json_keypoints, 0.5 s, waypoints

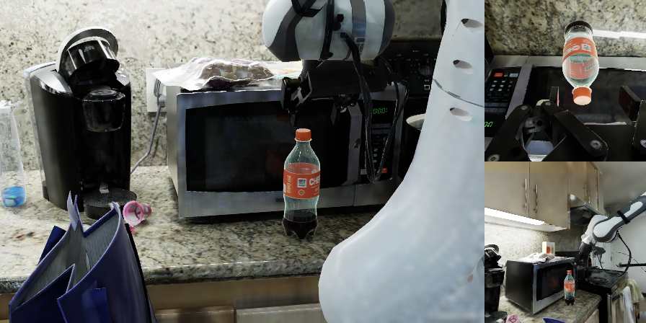R 588 -124 255, 48 -10 -87, 13 99 -4, 71. Camera -431 351 536, 90 -30 -31, -31 -95 1
{"arm": {"points": [530.1, -112.4, 360.1, 581.8, -169.3, 257.3, 593.7, -79.2, 253.7]}}

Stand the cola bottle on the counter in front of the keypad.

{"arm": {"points": [556.3, -118.1, 373.4, 618.9, -171.4, 274.8, 629.6, -80.5, 274.9]}}
